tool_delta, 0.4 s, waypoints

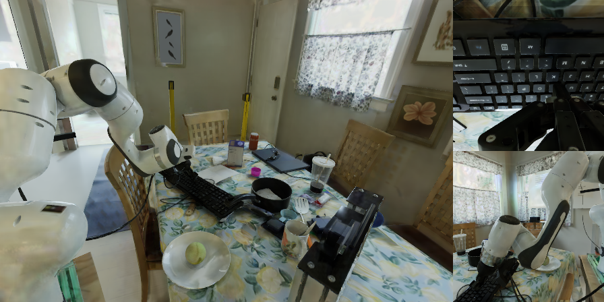R -120 583 939, 40 86 32, -69 6 72, 1. Camera 635, 3 40 92, 100 -6 0

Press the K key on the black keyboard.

R513492502501502500499
